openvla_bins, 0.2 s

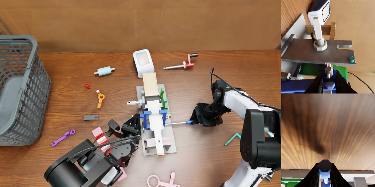R 236 126 879, -45 46 76, 9 87 -48, 14. L -13 99 792, 31 -76 57, -2 -60 -80, 16. Camera 866, -1 -48 -88

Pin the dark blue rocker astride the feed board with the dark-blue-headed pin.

128 128 128 128 128 128 0 128 129 129 127 127 129 0
